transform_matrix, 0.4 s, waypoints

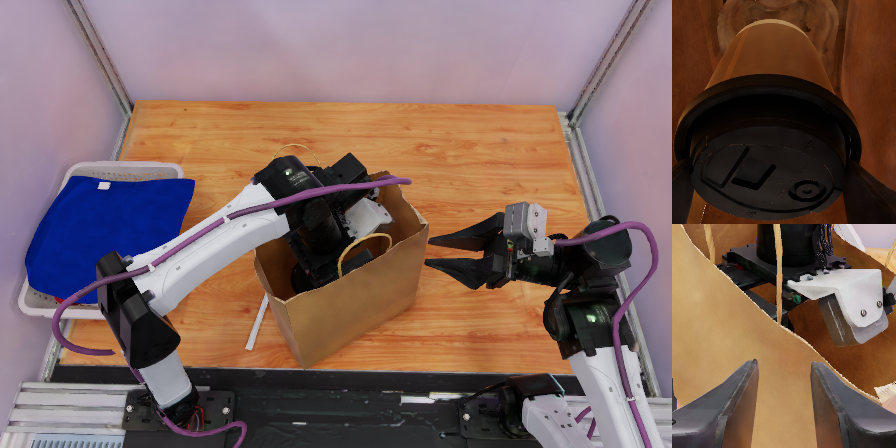R 164 -122 343, 18 98 4, 97 -18 17, 30. L 192 54 208, 7 -20 -98, -86 -51 5, 72. Camera -162 11 959, 51 2 -86, 2 -100 0
right matrix: -0.178 0.968 0.175 0.164 -0.008 -0.180 0.984 -0.122 0.984 0.174 0.040 0.343; gripper: 0.030
left matrix: 0.511 -0.857 0.070 0.192 -0.833 -0.514 -0.203 0.054 0.210 0.045 -0.977 0.208; gripper: 0.072

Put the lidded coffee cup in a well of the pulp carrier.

right matrix: -0.178 0.968 0.175 0.164 -0.008 -0.179 0.984 -0.122 0.984 0.174 0.040 0.343; gripper: 0.031
left matrix: 0.532 -0.846 0.026 0.185 -0.838 -0.531 -0.125 0.055 0.119 0.044 -0.992 0.163; gripper: 0.060
